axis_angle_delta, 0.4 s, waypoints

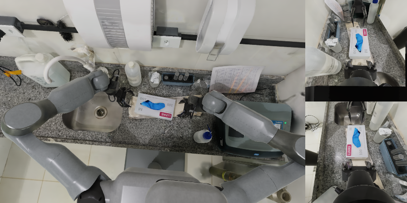R 413 -104 70, 6 38 -92, 99 -12 1, 76. L 444 181 68, -6 -50 -87, -99 12 0, 77. Camera 171 31 1082, 26 2 -96, 9 -100 0

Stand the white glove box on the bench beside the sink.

right position: -0.3 2.1 -2.9; rotation: -0.07 0.95 0.32 0.5; gripper: 7.6
left position: -0.2 -2.2 -2.6; rotation: 0.27 0.96 0.00 0.2; gripper: 7.7
